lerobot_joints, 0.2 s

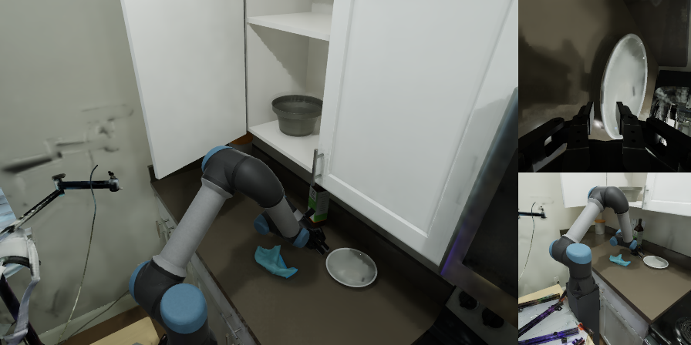R joints -166 -40 100 -159 -145 -11, 638 90 51, 28 -77 -57, 20 -54 82, 27. Camera -162 -565 1054, 50 69 -53, 81 -58 0
{"j1.pos": -166.0, "j2.pos": -39.8, "j3.pos": 100.2, "j4.pos": -159.1, "j5.pos": -144.8, "j6.pos": -10.7, "grip.pos": 32}

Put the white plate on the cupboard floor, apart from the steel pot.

{"j1.pos": -168.4, "j2.pos": -36.7, "j3.pos": 99.5, "j4.pos": -164.9, "j5.pos": -144.3, "j6.pos": -14.9, "grip.pos": 32}
